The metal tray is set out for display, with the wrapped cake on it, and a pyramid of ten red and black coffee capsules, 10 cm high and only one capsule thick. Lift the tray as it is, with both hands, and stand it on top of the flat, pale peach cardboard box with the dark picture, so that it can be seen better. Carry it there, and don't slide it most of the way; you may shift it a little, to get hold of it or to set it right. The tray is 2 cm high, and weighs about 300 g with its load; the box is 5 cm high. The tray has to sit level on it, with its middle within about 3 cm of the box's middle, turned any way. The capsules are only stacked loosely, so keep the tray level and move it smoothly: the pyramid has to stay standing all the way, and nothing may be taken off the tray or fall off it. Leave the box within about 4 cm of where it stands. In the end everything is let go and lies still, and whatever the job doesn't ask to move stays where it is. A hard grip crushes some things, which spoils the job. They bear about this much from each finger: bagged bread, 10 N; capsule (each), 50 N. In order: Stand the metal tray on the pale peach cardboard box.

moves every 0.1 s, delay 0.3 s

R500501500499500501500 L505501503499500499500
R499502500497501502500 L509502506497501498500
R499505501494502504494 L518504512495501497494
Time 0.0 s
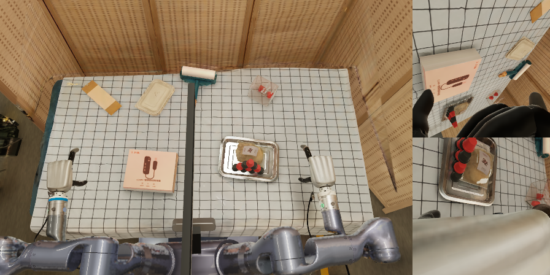C567 R584784348457577548503448586106e607716270 L383784345553566552478451584103e370715267

R498506501493502505494 L524505517493501496494
R499507501492503506492 L531506519492502494493
R499508501491503506495 L531506518492502495500
R499508501491503506494 L532507517493502495493
R498508501492503506500 L532507516493502495495
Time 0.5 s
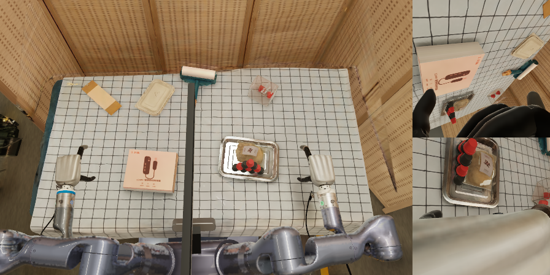C567 R584787348453578542510457590099e607713272 L393786351558568545476461589097e370714272

R498508501492502506493 L533507515492501495494
R498508501492502506495 L534507514492501495500
R499508501492502505493 L535507513493502494493
R499509501492503505500 L535507513493502494495
R499508502493503505493 L535507512493502495494
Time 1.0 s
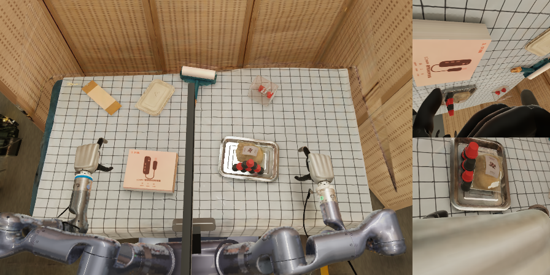C567 R583791349447578533518473595087e607708275 L408790359565568534476475594086e372713282

R498508502493502505495 L536507511493502495500
R498508502493502505493 L536508509493501495494
R498508501493502505500 L537507508494501495495
R498508501493502505494 L537507507494501495493
R499508501494502505500 L537507507494502496500
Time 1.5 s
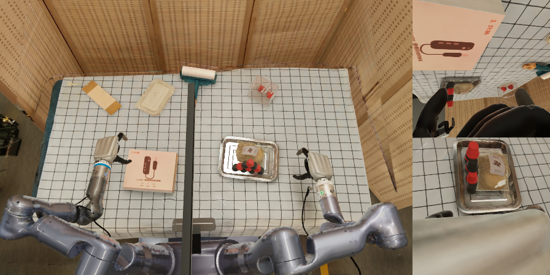C567 R583795349442577526524486596076e606705278 L423794364571566525477488596075e377714292

R499508502494502505493 L537507506494502496494
R499509502494502504495 L536508506494501496500
R499508502494502504493 L536508505494501496493
R499508502494502504495 L537507504494501496495
R499508502494502504492 L537507503494502496493
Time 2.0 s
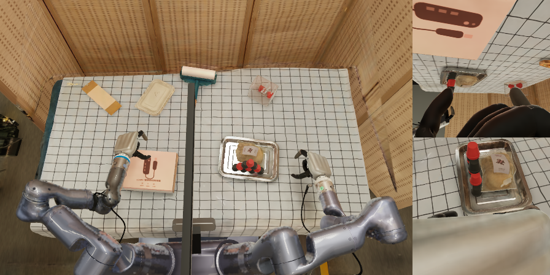C567 R582799349436574519528500596064e605703281 L441798368577562517478500598063e384718303

R498508502494502504495 L537508502494502496495
R498508501494502504494 L536508501494501496493
R498508502494501504500 L537508499495501496500
R499509502495501504500 L537508498495501497500
R498508502495501503500 L536508498495501497500
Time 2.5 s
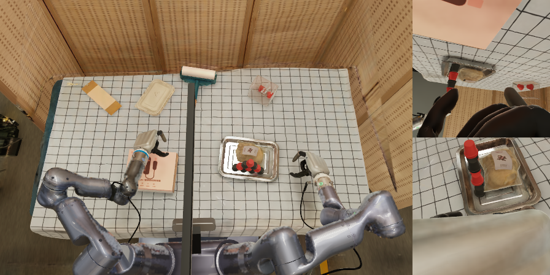C567 R581804350431571514531513594050e604702284 L459802370581558509481512597050e394721312

R497509501495501504500 L536508497495501496500
R497509502495502504500 L536509496495501497500
R497509501495501503500 L537509494495502497500
R495508501495501504500 L537508493496502497500
R497508501496501503500 L532508491496501497500
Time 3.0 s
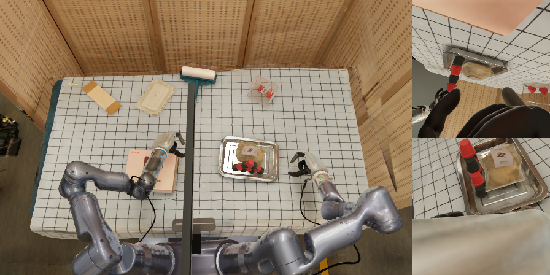C567 R580808351426567509533525591047e603702287 L478807370585553503483522596046e407726319

R496508501496501502500 L529507491496501497500
R496506501497501502500 L523506493497500498500
R497505501497501502500 L521505493498501499500
R498504500 L517505494498501499500
R497503501499500501500 L514504495
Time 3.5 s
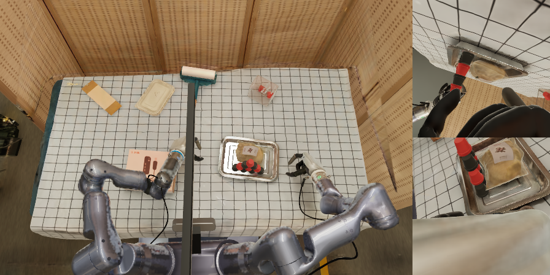C567 R579812351423564506534533588047e602703289 L494811366587549498486529595046e417730321

R497503501499500501500 L511503495499500499500
R498503501498500501500 L509502495
R498502501 L507502497499500499500
R498501500 L507502497
R498501500500500501500 L506501497
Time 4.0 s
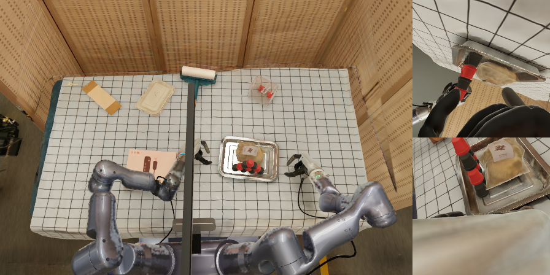C567 R578814351422562505534536587047e602704290 L500813363588547496488532594046e422733321

R498501500 L506501497
R499502500499500501500 L505501498
R499502500 L505501498499499500500
L504501498
R498501500 L503501499
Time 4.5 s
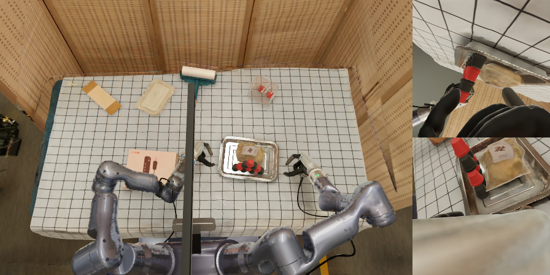C567 R577814351421561504534537586047e602705291 L503814361588547495488533594046e425734321

hold
hold
hold
hold
hold
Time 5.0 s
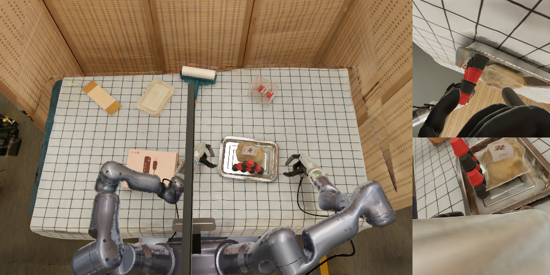C567 R577815352421561504534538586047e601706291 L505814361588546495488534593046e427735321

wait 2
R500509501 L502509500500501499500
R499518502499501500500 L504519501
R497523502 L505525499
R496523502 L506524498
R494519502 L507519497
R493514501 L508514497
R492508501501500500500 L509508497e512501500
R493504501502500500500 L509504497501501500500e512499501
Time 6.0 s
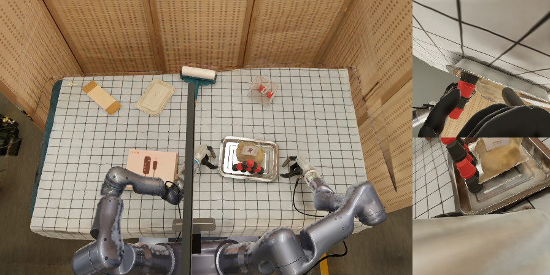C567 R575824352421561504534539586047e600714293 L507824362589546495488533593046e430740318

R493502501504500500500 L507503497504501500500
R494502501505500500500 L506503497506501499500
R496502500505501500500 L505502497505501499500
R495501499504500500500 L505501497504501500500e509501499
R496499499 L504500497e508496502
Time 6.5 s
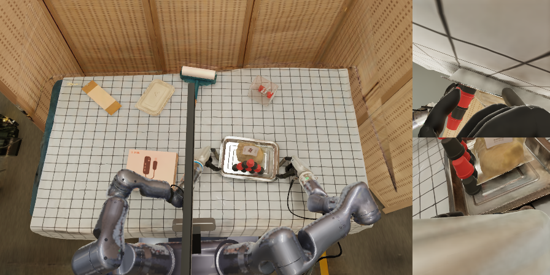C567 R572827353421561506534535587047e600718293 L510826361589546497488530595046e435742317

R496498500 L504498497
R496495500 L504495497
R497492501 L504491497
R497489502 L505489497
R497487502 L505487497
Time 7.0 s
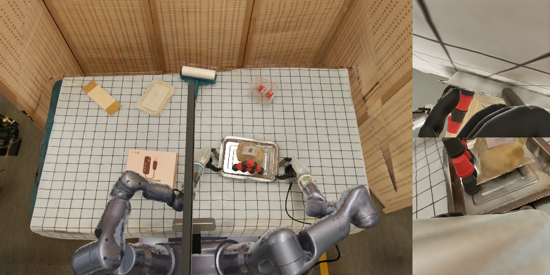C567 R572827353422561509535531588047e600720292 L510827361589546499487525596046e437742317

R497488501 L504488497e502487507
R497489502 L505489498e503487507
R497493502 L504494497
R497496502 L504497497
R497498501 L504499497
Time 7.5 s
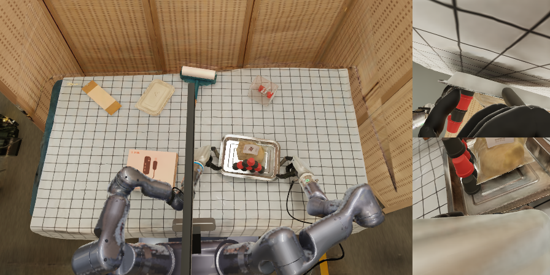C567 R572822353422561509535531588047e601716292 L510822361589546499487525596046e437739319

R497498501 L504499497
R497499501 L504499497
R497499501 L504499497
R497499501 L504499497
R497499501 L504499497
R497499501 L503499497
R497499501 L503499496
R497499500 L503500496
R497499500 L503500497
R497500500 L503500498
R497500500 L503500498
